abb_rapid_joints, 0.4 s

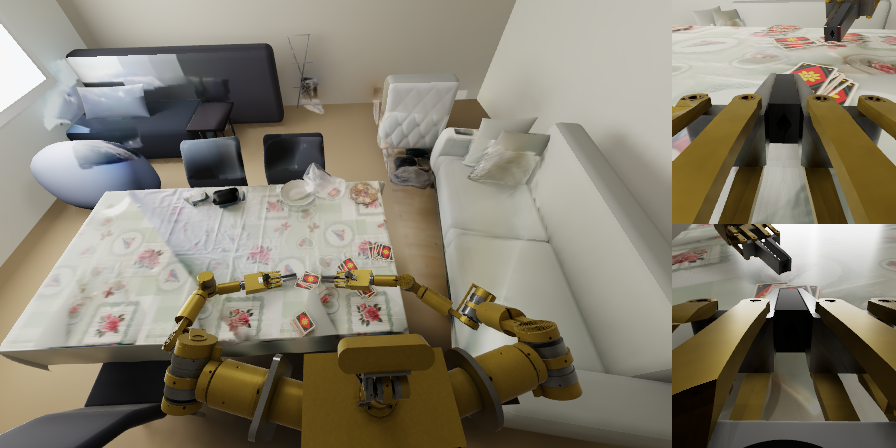R joints -62 78 50 -65 89 32 -67, 464 121 49, 24 91 -35, 96 -29 -7, 0. L joints 60 53 -63 -45 -131 67 107, 497 275 28, 25 -95 -21, -97 -25 -2, 0. Camera -111 80 1201, 62 -2 -79, -4 -100 -1
T_ROB_R: MoveAbsJ [-62.4,77.9,50.1,-65.3,89.0,31.8,-66.6], vmax, fine, tool0;
T_ROB_R: g_MoveTo 0.0;
T_ROB_L: MoveAbsJ [60.1,53.0,-63.3,-45.5,-130.5,66.6,107.4], vmax, fine, tool0;
T_ROB_L: g_MoveTo 0.0;

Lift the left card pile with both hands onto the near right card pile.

T_ROB_R: MoveAbsJ [-61.7,80.3,48.4,-64.4,87.2,30.1,-66.7], vmax, fine, tool0;
